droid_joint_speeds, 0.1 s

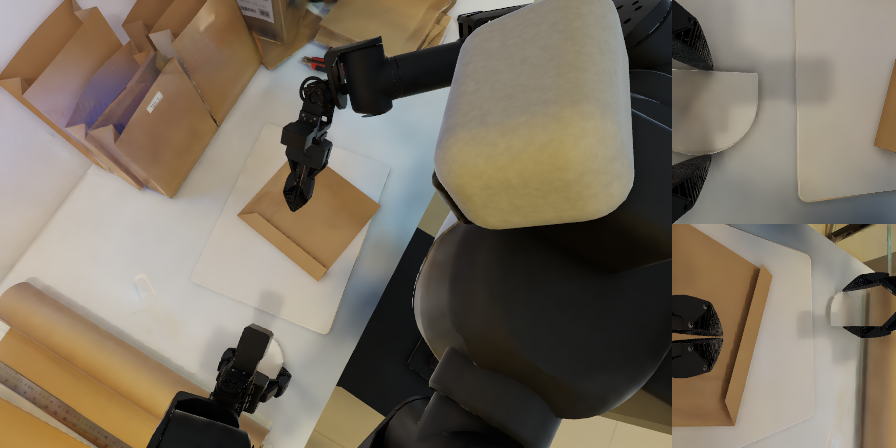R joints -32 -36 53 -95 -5 19 61, 374 -3 75, -12 70 -71, 98 18 0, 0. L joints 72 105 20 -120 35 21 -14, 251 302 14, 7 -31 -95, -99 -17 -1, 82. Camera 137 197 949, 15 -24 -96, -84 -54 0

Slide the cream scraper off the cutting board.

[0.00, 0.00, 0.00, 0.00, 0.00, 0.00, 0.00, 1.00, -0.08, -0.68, -0.17, -0.48, -0.77, 0.38, -0.28, 0.25]
